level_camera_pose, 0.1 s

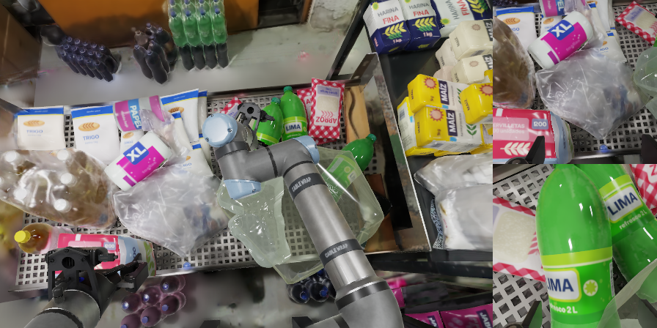R 31 925 343, 30 93 22, 88 -17 -45, 87. L -260 669 5, -1 89 46, 100 0 3, 87. Camera 1082, 0 96 29, 100 0 0
R508731336530593522588483455087 L435667251499589546600500503087

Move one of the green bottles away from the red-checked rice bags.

R511731362541587526587470461087
